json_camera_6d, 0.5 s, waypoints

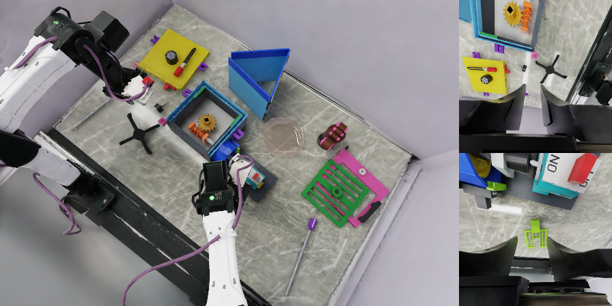R -14 145 793, 16 0 99, 90 42 -15, 69. L -271 -161 723, 39 41 83, -47 86 -21, 34. Camera 883, 0 -25 -97
{"right": {"position": [-0.014, 0.145, 0.793], "rotation": [0.412, -0.909, -0.065, 0.897, 0.418, -0.146], "gripper": 0.069}, "left": {"position": [-0.271, -0.161, 0.723], "rotation": [0.794, 0.307, -0.525, -0.468, 0.860, -0.206], "gripper": 0.034}}

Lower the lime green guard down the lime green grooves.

{"right": {"position": [-0.007, 0.158, 0.792], "rotation": [0.371, -0.928, -0.023, 0.924, 0.372, -0.093], "gripper": 0.069}, "left": {"position": [-0.271, -0.161, 0.722], "rotation": [0.793, 0.310, -0.525, -0.470, 0.858, -0.204], "gripper": 0.034}}
